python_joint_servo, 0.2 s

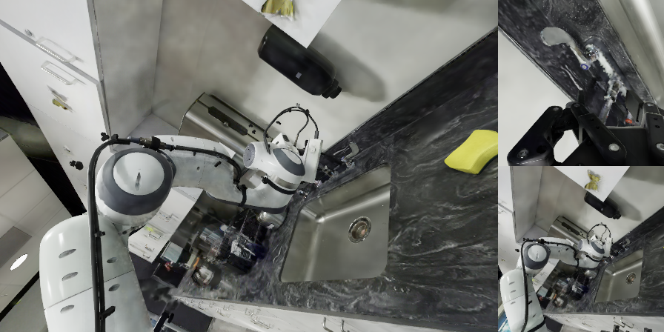R joints -5 38 10 -110 -30 188 -24, 756 130 155, 63 19 -76, -68 62 -40, 55. Camera 125 -447 484, 60 79 -13, 36 -41 -84
arm.servo_j([-0.079, 0.664, 0.174, -1.911, -0.521, 3.274, -0.425])
arm.gripper.move(0.055)

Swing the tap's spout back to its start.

arm.servo_j([0.122, 0.522, 0.023, -2.130, -0.359, 3.400, -0.254])
